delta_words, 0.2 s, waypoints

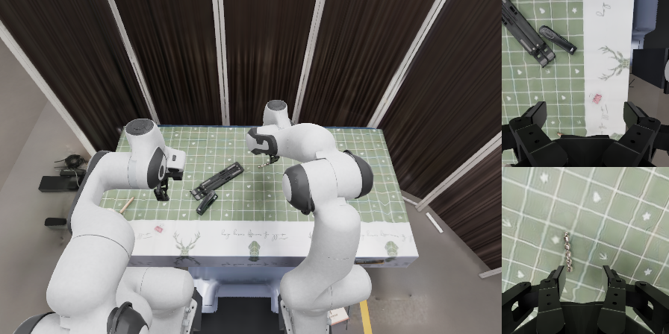R 104 1095 754, 0 100 0, 34 0 -94, 43. L -272 903 487, 0 100 1, -2 1 -100, 85. Camera 1219, 1 84 54, 100 -2 0

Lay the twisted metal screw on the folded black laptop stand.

R left 6 down 26 away 17 ccw 1 close 1
